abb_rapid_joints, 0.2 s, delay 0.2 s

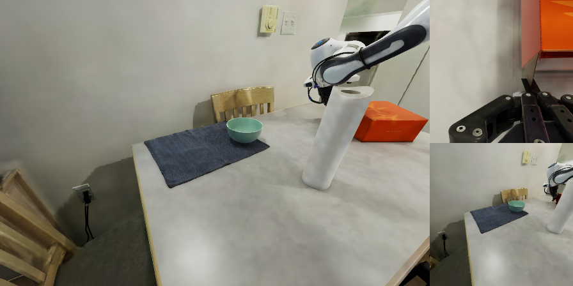R joints -29 65 25 -61 -56 111 -50, 712 -294 61, -13 -47 -87, -86 49 -14, 3. Camera 257 599 373, 77 -39 -51, -47 -88 -2
MoveAbsJ [-28.7,64.8,25.2,-60.6,-56.4,111.0,-50.5], vmax, fine, tool0;
g_MoveTo 2.5;

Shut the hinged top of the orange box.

MoveAbsJ [-28.8,64.5,25.5,-61.1,-56.6,111.1,-50.6], vmax, fine, tool0;
g_MoveTo 42.5;
